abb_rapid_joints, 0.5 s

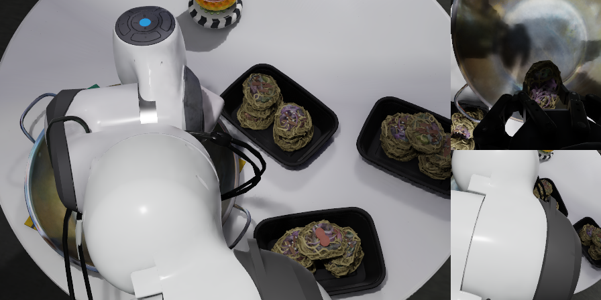R joints -6 33 -14 -104 11 136 78, 619 -204 114, 0 0 -100, 98 -20 0, 55. Camera 141 -13 1105, 40 -25 -88, -53 -85 0
MoveAbsJ [-5.8,33.3,-13.5,-103.8,10.6,135.8,77.8], vmax, fine, tool0;
g_MoveTo 55.2;

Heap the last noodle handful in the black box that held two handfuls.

MoveAbsJ [-8.7,32.4,-15.5,-97.4,10.6,127.7,78.9], vmax, fine, tool0;
g_MoveTo 15.1;
